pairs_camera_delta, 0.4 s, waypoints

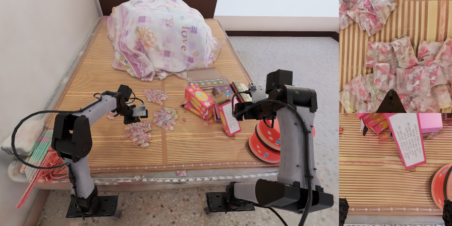R 321 6 631, -2 18 98, 100 -3 3, 94. L -179 45 863, 36 46 81, 8 85 -52, 0. Camera 801, 2 -62 -78

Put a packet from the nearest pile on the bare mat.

R: position x=+0 y=+0 z=+0 | L: position x=+13 y=-3 z=+60 rotation rx=-8.9 ry=+0.9 rz=+2.5 grip=+36
